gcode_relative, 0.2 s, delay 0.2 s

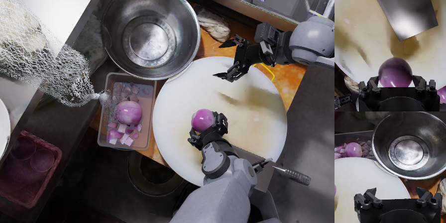R 575 -15 158, 29 52 -80, 87 -49 0, 88. L 418 76 147, 51 -7 -86, -35 89 -28, 73. Camera 337 207 1012, 15 -4 -99, -27 -96 0

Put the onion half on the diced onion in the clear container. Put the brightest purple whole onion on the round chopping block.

T1 G91 G1 X3.8 Y-18.9 Z21.2 A-0.2 B0.0 C0.0 S89.5
T2 G91 G1 X2.3 Y-15.3 Z-16.4 A-0.2 B-0.3 C-1.5 S33.0
